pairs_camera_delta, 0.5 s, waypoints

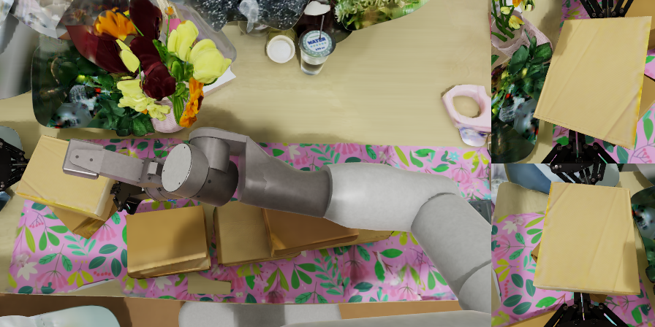R -230 48 743, -66 14 74, 16 -93 32, 2. L -383 1 752, 65 -3 76, 5 100 0, 2. Camera 823, 0 -36 -93

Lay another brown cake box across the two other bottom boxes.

R: position x=+2 y=+6 z=+11 rotation rx=-0.1 ry=-0.3 rz=+0.1 grip=+1 | L: position x=-4 y=+4 z=+14 rotation rx=+0.0 ry=+0.2 rz=+0.1 grip=+1
